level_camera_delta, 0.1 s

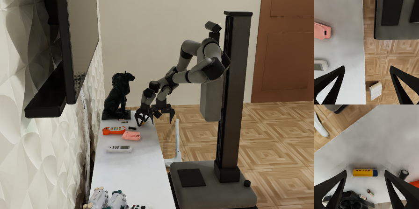R -92 805 1880, -18 98 8, -41 0 -91, 78. L 24 697 1635, 2 100 2, 100 -3 9, 89. Camera 823, 0 34 94, 100 0 0

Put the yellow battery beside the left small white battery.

R496503503500500500497 L500500500500500500499
